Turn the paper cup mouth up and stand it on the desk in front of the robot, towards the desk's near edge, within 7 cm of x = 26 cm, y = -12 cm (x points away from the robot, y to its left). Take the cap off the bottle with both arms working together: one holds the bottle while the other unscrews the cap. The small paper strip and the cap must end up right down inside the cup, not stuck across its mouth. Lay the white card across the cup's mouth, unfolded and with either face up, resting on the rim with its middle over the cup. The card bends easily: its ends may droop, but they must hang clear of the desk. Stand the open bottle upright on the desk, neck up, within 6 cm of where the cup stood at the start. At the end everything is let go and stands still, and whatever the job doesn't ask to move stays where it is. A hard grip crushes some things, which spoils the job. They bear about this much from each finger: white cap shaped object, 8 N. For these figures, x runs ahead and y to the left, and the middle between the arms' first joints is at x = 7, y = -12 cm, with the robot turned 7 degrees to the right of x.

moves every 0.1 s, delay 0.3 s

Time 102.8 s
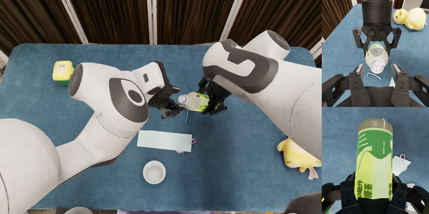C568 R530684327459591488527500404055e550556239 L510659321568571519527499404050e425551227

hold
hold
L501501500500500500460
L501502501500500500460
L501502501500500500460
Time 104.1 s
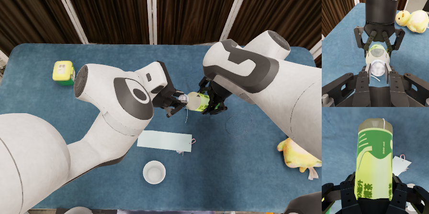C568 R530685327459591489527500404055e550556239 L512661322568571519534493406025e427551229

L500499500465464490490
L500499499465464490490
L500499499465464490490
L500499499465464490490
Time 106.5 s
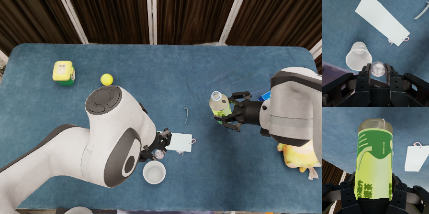C568 R547684323434564540457512411055e554553230 L493673279525596486584486553025e420554203

R522500495506523514490 L497529498
R520504496506520512490 L499521502
R517507496505517510490 L499517500
R510515498503510506490 L499512500
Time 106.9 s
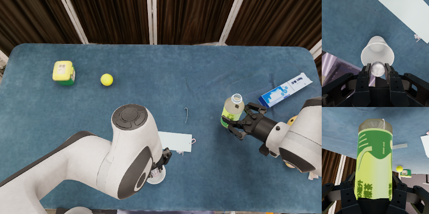C568 R555683321440548564431507428055e557553229 L490684269512597478586501551025e424553207

R506520500502505503490 L499513500e510500509
R503520501 L499509500
R504515501 L499504501
R503509501
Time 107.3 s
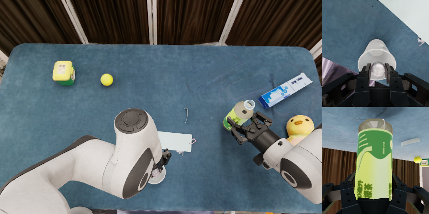C568 R561687319451535580415500448055e562555234 L490692270512597479586500551025e428552214

R502507501
R502506500 L498500500
R502503500 L498500500
R502500500 L498500500
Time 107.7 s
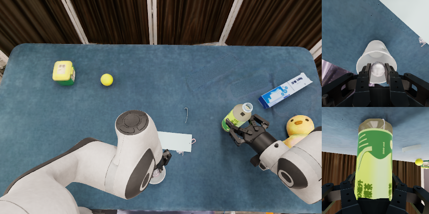C568 R562692319451534581414499448055e566558241 L490693270512597479586500551025e430552216

hold
hold
hold
hold
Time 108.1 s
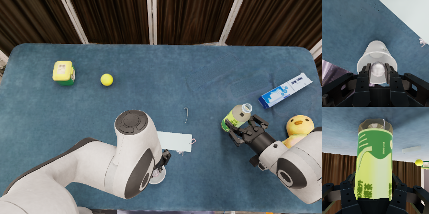C568 R562693319451533581414499448055e566559242 L490693270512597479586500551025e430552216

hold
hold
R500500500500500500530 L500500500500500500514
R500500500500500500530 L500500500500500500506
R500500500500500500530 L500500500500500500506
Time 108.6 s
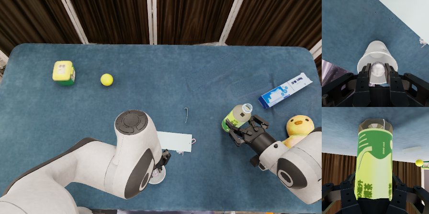C568 R562693319452534581414500449055e566559242 L490693270512597479586500551025e430552216

R500500500500500500522
R507496490500500500512 L498488502
R513491480 L497476505
R519486469 L484463512
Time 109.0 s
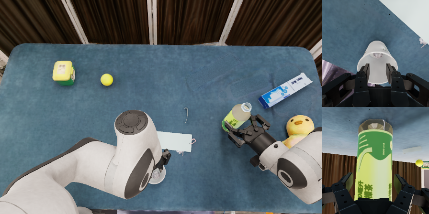C568 R562693319452534581414500449077e566559241 L490693270512597479586500551031e430552215

R518484468 L473460517501500500500
R513475473500492498500 L454468523502500501500
R510465478501485496500 L445476524
R504454490501477494500 L440483524502500502500
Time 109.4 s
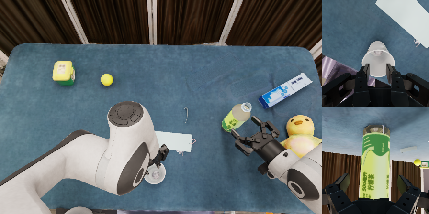C568 R567691312452534581414500449085e566557236 L488685272512597479586500551031e426553207

R498454497501474492500 L442482526e508507483
R493455503500471492500 L444480525503501501500e511506487
R493455503500472492500 L444479525502501501500
R491459504501472492500 L443480526502500501500
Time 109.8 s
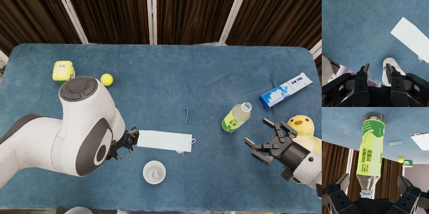C568 R571675303437537568429508430085e559552219 L464673284510598483586500552031e423557193

R489465506501472491500 L445480525502500501500
R483474511500471491500 L449482524
R481479514500471492500 L454484521501501501500
R477487517500472492500 L467489516
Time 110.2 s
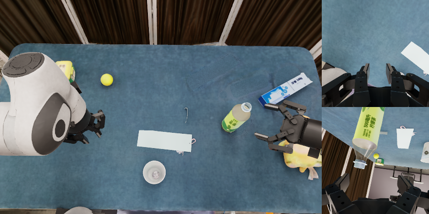C568 R567657305420546539465517408085e555551214 L440665294508599487586500552031e427558191

R476491519501472491500 L475492513501501501500
R471495522501472491500 L490497506
R470498523501472492500 L498499503
R470502525501472492500 L502501501
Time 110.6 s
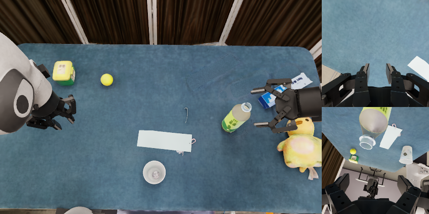C568 R560650310417555510502520402085e555552220 L424659302506599489586500552031e428557195

R470501525501472491500 L501501501
R470502525501472491500
R470505524501471491500
R474518523500472491500
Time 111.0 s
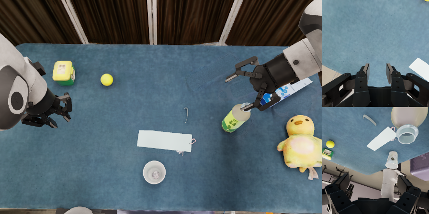C568 R546649320430567476548520415085e556555234 L421658303505599489586501551031e428556196

R476527522500472490500
R483546516501476492500
R489559511501480493500
R497568505501484495500
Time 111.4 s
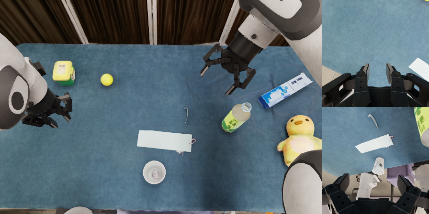C568 R533654330455576453581512442085e554561250 L421658303506599489586501551031e428556196

R498568504500486496500
R497560503500488496500
R499555503501489496500
R499541503501492497500
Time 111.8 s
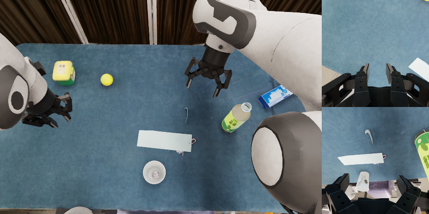C568 R529675334475579444594505465085e551569263 L421658303506599489586500551031e428556197

R499529502501494498500
R500512501
R500504501
hold
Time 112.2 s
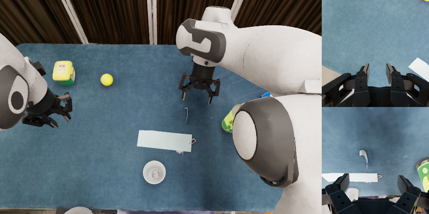C568 R528697334488581442598501480085e549578273 L421658303506599489586500551031e428556197

hold
hold
hold
R492508495499500500460
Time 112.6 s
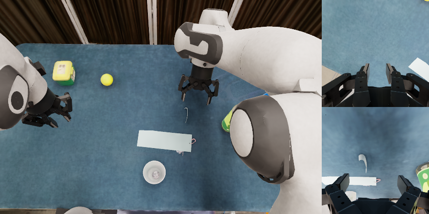C568 R529700335490581442599500483085e548580274 L421658303506599489586500551031e428556197

R484516492499499500460
R482523488500499500460
R486523488501499500460
R495517489501500500469
R498514491500500500479
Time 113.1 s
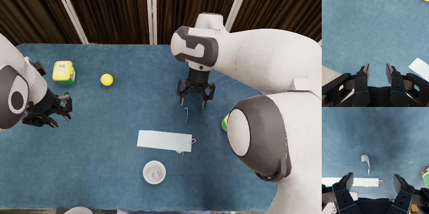C568 R525705333491580441599500484066e548581275 L421658303506599489586500551031e428556197

R498508495500500500489
R498503498
hold
hold
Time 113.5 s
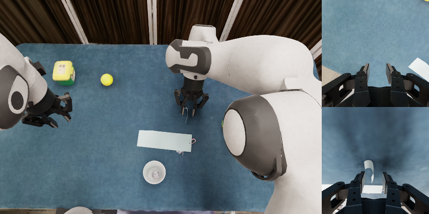C568 R522711328491581441599499485031e546582276 L421658303506599489586500551031e428556197

hold
hold
hold
hold
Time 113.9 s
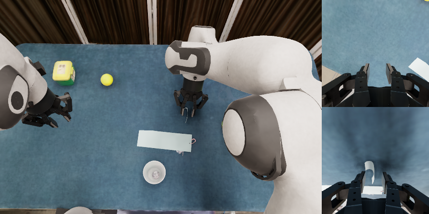C568 R522712328491581442599500485030e546582276 L421658303506599489586500551031e428556197

R500500500500500501469
R500500500500500501469
R500500501500500500473
R500500501500500500483
R500500501500500500493
hold
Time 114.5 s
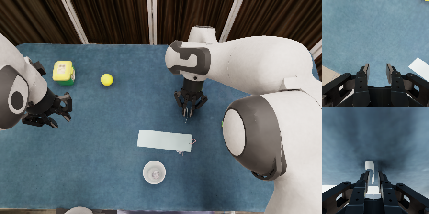C568 R522712328491581442599500485017e546582276 L421658303506599489586500551031e428556197

R501487500
R500475500
R497456494502504498497
R493448488503508496497
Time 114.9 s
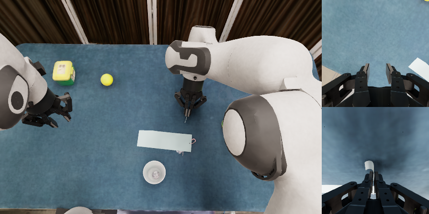C568 R522711328491581442599500485003e546581275 L421658303506599489586500551031e428556197

R487454474507514491497
R482463467509520488497
R479480462511523486497
R480487463511523486497
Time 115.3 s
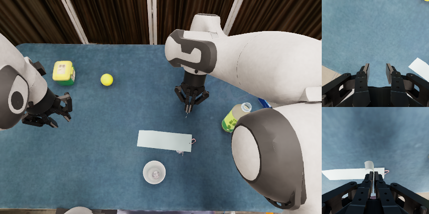C568 R520694326490583445597496476003e546571265 L421658303506599489586500551031e428556197

R481492466511523487497
R480493465511523487497
R481492464511522486497
R481492465511522486497
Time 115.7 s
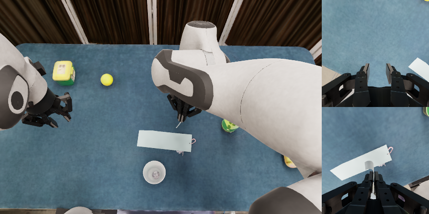C568 R512685312493592461582483445003e542557242 L421658303506599489586500551031e428556197

R482492466511522486497
R483492466511523486497
R482491466511523486497
R481491466511522486497
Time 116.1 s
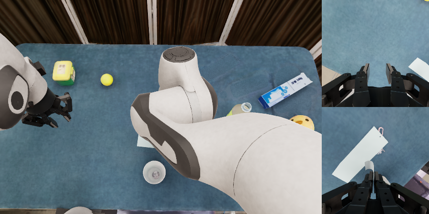C568 R504681298501597476555479419003e541552222 L421658303506599489586500551031e428556197

R482491467511522486497
R483492466510522485497
R484495469509521487497
R485499471509520488497
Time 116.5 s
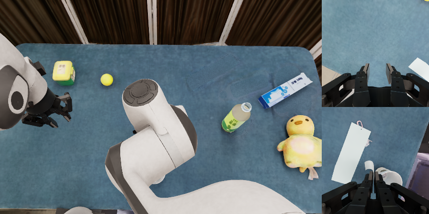C568 R496677284515598488520485403003e540552206 L421658303506599489586500551031e428556197

R490513481506514491497
R493525488504508494497
R497533498501504498497
R500532502
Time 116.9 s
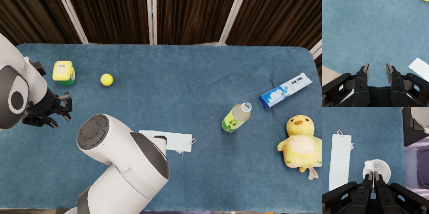C568 R489676271531595494490497401003e538553200 L421658303506599489586500551031e428556197

R501524502
R499518501
R499515501
R500515501
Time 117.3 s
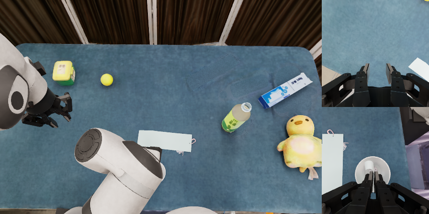C568 R488688269534594494484499401003e534552210 L421658303506599489586500551031e428556197

R500510501
R500504501
hold
hold
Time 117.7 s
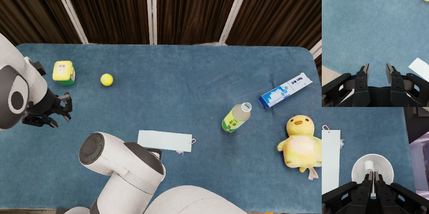C568 R488694269534594494484499401003e533553217 L421658303506599489586500551031e428556197

hold
hold
R500500500500500500514
R500500500500500500508
R500500500500500500506
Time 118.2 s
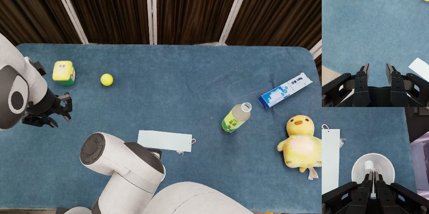C568 R488695270534594494484500401003e533553218 L421658303506599489586500551031e428556197

hold
R497489501
R493477502
R496470518500499505500
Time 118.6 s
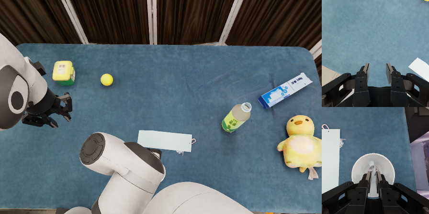C568 R488695270534594494484500401010e533553217 L421658303506599489586500551031e428556197

R504473533501498511500
R520489551501498516500
R525500557501497518500
R523514554501497518500
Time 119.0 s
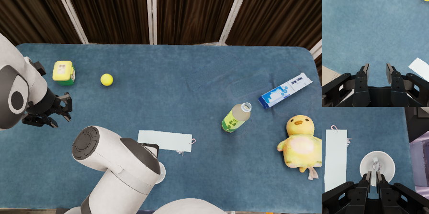C568 R486687272532595496485501401010e534552211 L421658303506599489586500551031e428556197

R521521551501498517500
R511537529501499510500
R502548510500499504500
R495542498
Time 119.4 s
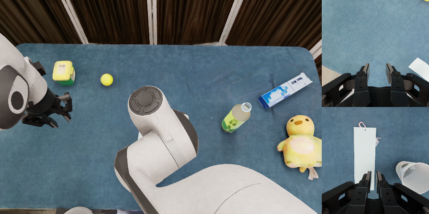C568 R497686297507600499489500401010e537552216 L421658303506599489586500551031e428556197

R498529501
R503510505
R500503502
hold
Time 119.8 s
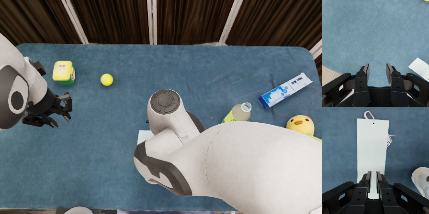C568 R498703301500600499490499401010e538555235 L421658303506599489586500551031e428556197

hold
hold
hold
R500506500500500500540
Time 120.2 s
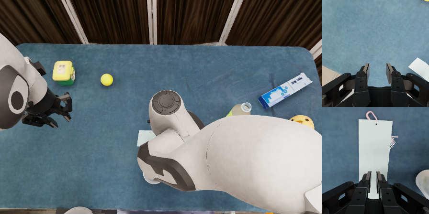C568 R499704302500600500490500401010e538556238 L421658303506599489586500551031e428556197

R501512500500501500540
R501516501500501501540
R501516502500500501540
R500514502501500500540
R499515501501500500540
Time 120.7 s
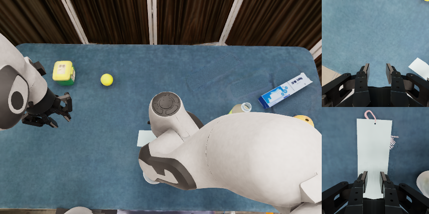C568 R499707301500600499489499401028e538557240 L421658303506599489586500551031e428556197

R499513501500500500532
R501511502500500500522
R500507503500500500513
R499506500
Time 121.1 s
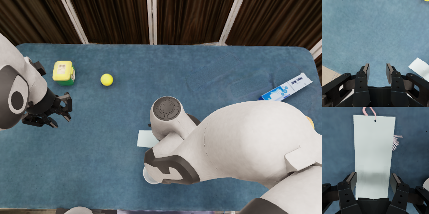C568 R499713301500600500489500401065e538559246 L421658303506599489586500551031e428556197

R500504500
R500502502
hold
hold
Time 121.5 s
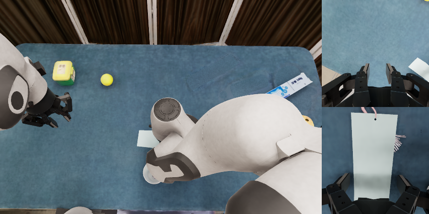C568 R499716301500600499489499401083e538561250 L421658303506599489586500551031e428556197

hold
hold
hold
hold
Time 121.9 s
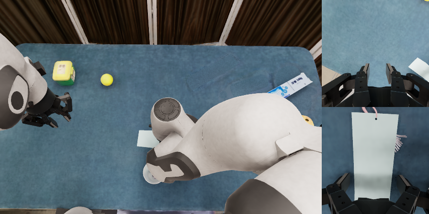C568 R499716302500600499489499401083e538561250 L421658303506599489586500551031e428556197

hold
hold
R500499500500500500481
R500499500500500500481
R500499500500500500485
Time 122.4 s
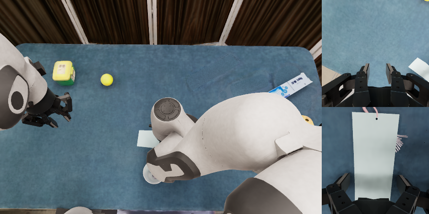C568 R499716302500600499489499401083e538561250 L421658303506599489586500551031e428556197

R500499499500500500495
R500493498
R500485498
R501472499
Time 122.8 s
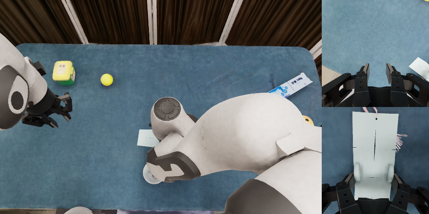C568 R499716302500600500489500401064e538561249 L421658303506599489586500551031e428556197

R502465500
R501455499
R501447498
R500440498
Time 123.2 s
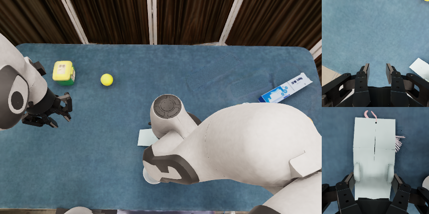C568 R499709302500600500489500401064e538558242 L421658303506599489586500551031e428556197

R500440497
R496450483
R493457469
R488477451
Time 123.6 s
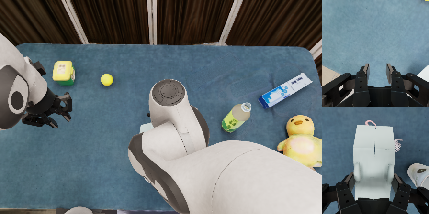C568 R499690302500600501489501401064e538552222 L421658303506599489586500551031e428556197

R486492445
R487507446
R488509451
R491515466
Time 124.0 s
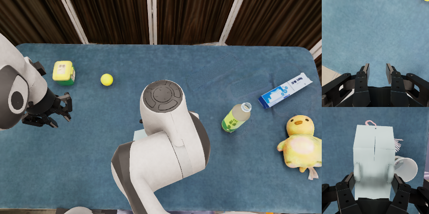C568 R496672291500600500489500401064e540553197 L421658303506599489586500551031e428556197

R494523477
R498529493
R498529499
R498521502
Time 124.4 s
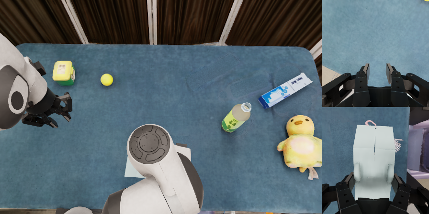C568 R491678271500600500489500401064e544556184 L421658303506599489586500551031e428556197

R499516501
R500510501
R500510500
R500506501
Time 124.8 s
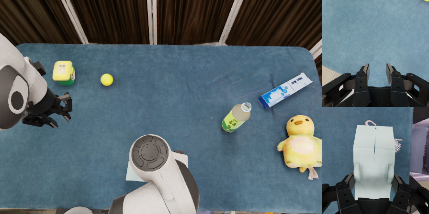C568 R490688269500600499489499401064e541554192 L421658303506599489586500551031e428556197

R500502501
hold
hold
hold
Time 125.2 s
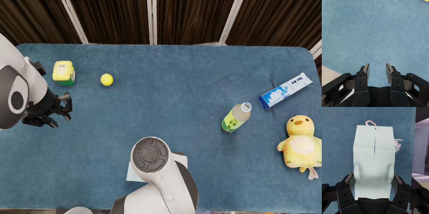C568 R490691269500600499489499401064e540553196 L421658303506599489586500551031e428556197

hold
R500499501500500500521
R500499500500500500521
R500499500500500500517
R500499500500500500508
R500487500
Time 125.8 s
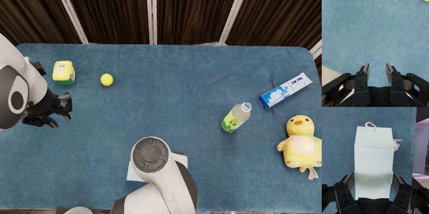C568 R490691270500600500489500401068e540553196 L421658303506599489586500551031e428556197

R500475500
R504458511
R508454521
R517461542
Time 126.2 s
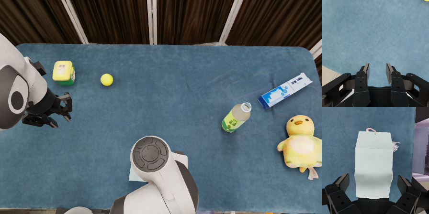C568 R490688270500600500489500401085e540554193 L421658303506599489586500551031e428556197

R521470554
R523476559
R522475558
R519474551
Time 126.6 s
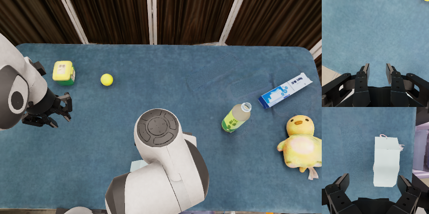C568 R495671281499600501488501401085e543556185 L421658303506599489586500551031e428556197

R517477546
R512485534
R510489526
R505496511
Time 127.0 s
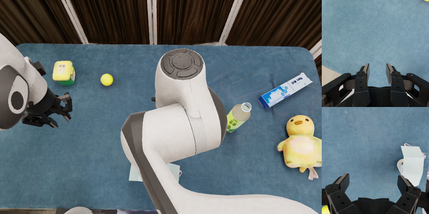C568 R504661304499600500488500401085e540552199 L421658303506599489586500551031e428556197

R502498504
hold
hold
hold
